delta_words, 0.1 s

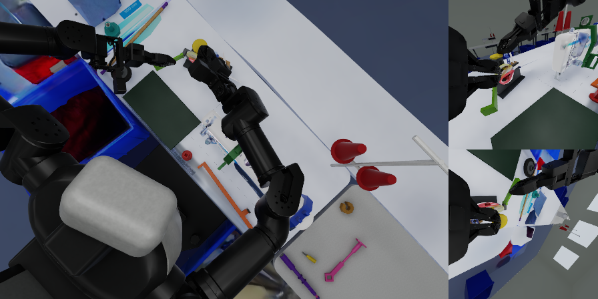R -79 915 413, -37 47 80, 69 -44 57, 0. L -187 954 381, 81 58 7, -58 81 5, 0. Camera 1104, 0 100 7, 100 0 0

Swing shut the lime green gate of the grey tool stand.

R right 0 open 1 L left 28 up 2 away 20 cw 7 tipleft 9
